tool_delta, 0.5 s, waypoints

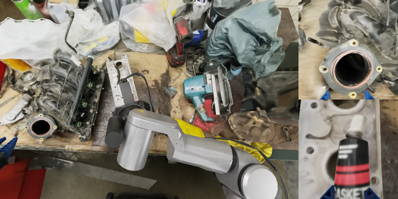R -73 592 197, -18 82 55, 95 0 31, 26. L -423 492 55, -1 70 71, 100 0 2, 30. Camera 756, 0 94 35, 100 0 0

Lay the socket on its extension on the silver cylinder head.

R504501491500500500515 L500500500500500500499
